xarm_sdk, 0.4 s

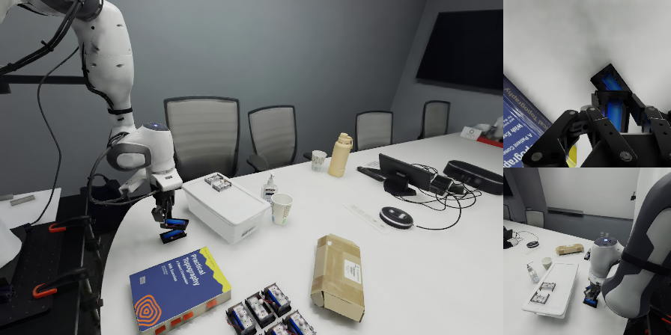R 410 111 89, 1 -1 -100, 55 83 0, 43. Camera 293 -611 664, 47 76 -45, 87 -49 8
arm.set_servo_cartesian([410.0, 110.9, 89.5, -179.9, 0.5, 146.4])
arm.set_gripper_position(411)

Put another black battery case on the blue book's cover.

arm.set_servo_cartesian([419.9, 40.4, 97.3, -179.7, -0.2, 122.7])
arm.set_gripper_position(22)
